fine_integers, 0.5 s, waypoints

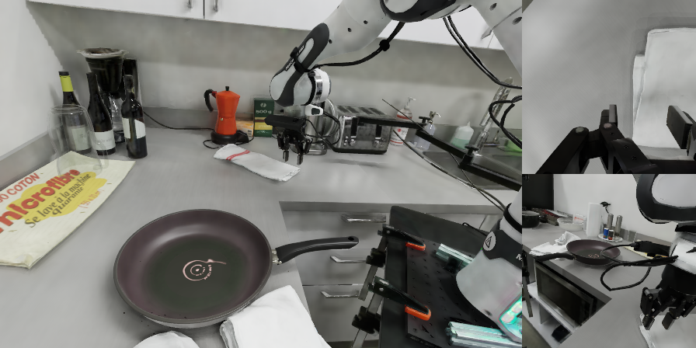R 536 -376 71, -10 1 -100, 97 -21 -10, 51. Camera 285 523 477, 34 -82 -46, -90 -42 9
53575,-37623,7064,-23856,-19305,1063,5149

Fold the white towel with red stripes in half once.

53453,-38198,1732,-23880,-19085,1088,5115
